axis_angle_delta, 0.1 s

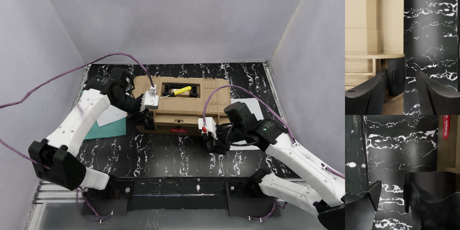R 141 -109 165, 5 71 -70, 100 -7 1, 41. L 237 131 206, -4 -71 -70, -100 6 0, 40. Camera -121 24 846, 51 1 -86, -1 -100 -2

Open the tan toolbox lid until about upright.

right position: -0.1 -0.2 -0.2; rotation: -0.68 0.71 -0.18 1.5; gripper: 4.0
left position: -3.5 0.3 -0.3; rotation: 0.85 0.52 -0.03 1.2; gripper: 4.0
